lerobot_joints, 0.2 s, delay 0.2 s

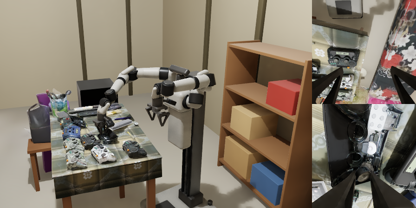R joints -89 33 -81 -84 15 31 -71, 541 -113 30, 0 1 -100, 99 14 1, 27. L joints -112 58 -93 -69 31 -89 -100, 390 271 211, 0 0 -100, -1 100 0, 89. Torso joints 519. Base. Camera 1161 1434 816, -51 -79 -34, -84 55 0
{"right_j1.pos": -89.3, "right_j2.pos": 33.2, "right_j3.pos": -81.4, "right_j4.pos": -83.6, "right_j5.pos": 14.9, "right_j6.pos": 31.1, "right_j7.pos": -71.1, "right_grip.pos": 30, "left_j1.pos": -111.7, "left_j2.pos": 57.9, "left_j3.pos": -92.8, "left_j4.pos": -69.1, "left_j5.pos": 31.2, "left_j6.pos": -89.5, "left_j7.pos": -99.5, "left_grip.pos": 99, "t1.pos": 518.9, "forward.pos": 0.0, "left.pos": 0.0, "turn_left.pos": 0.0}

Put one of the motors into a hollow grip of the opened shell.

{"right_j1.pos": -89.3, "right_j2.pos": 33.2, "right_j3.pos": -81.6, "right_j4.pos": -83.6, "right_j5.pos": 14.9, "right_j6.pos": 31.2, "right_j7.pos": -71.1, "right_grip.pos": 44, "left_j1.pos": -111.7, "left_j2.pos": 57.9, "left_j3.pos": -92.8, "left_j4.pos": -69.1, "left_j5.pos": 31.2, "left_j6.pos": -89.5, "left_j7.pos": -99.5, "left_grip.pos": 99, "t1.pos": 518.9, "forward.pos": 0.0, "left.pos": 0.0, "turn_left.pos": 0.0}
